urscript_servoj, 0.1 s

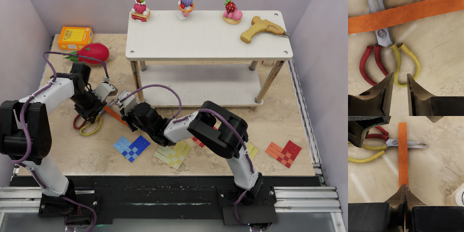R joints 55 118 58 39 5 2, 314 123 56, 60 71 -38, 76 -65 0, 0. L joints -8 104 69 -47 9 40, 319 252 45, 10 -18 -98, -76 -65 4, 20. Camera -159 -32 956, 46 -4 -89, -6 -100 1
servoj([0.9589, 2.0533, 1.0049, 0.6733, 0.0875, 0.0292]) # right
rq_move(255) # right
servoj([-0.1466, 1.8117, 1.1976, -0.8251, 0.1554, 0.7058]) # left
rq_move(195) # left

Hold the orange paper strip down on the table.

servoj([-0.1538, 1.8184, 1.1958, -0.8159, 0.1112, 0.7247]) # left
rq_move(193) # left
